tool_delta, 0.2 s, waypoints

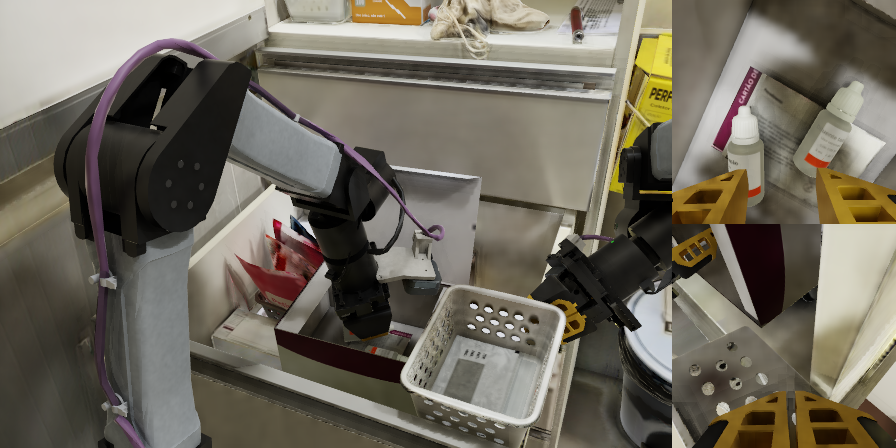R 180 462 477, -81 56 -16, 58 73 -36, 0. L 5 526 576, 21 97 11, 9 9 -99, 31. Camera 239, -5 54 84, 100 9 0

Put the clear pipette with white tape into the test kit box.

R491495510506495506501 L496507479494499500499
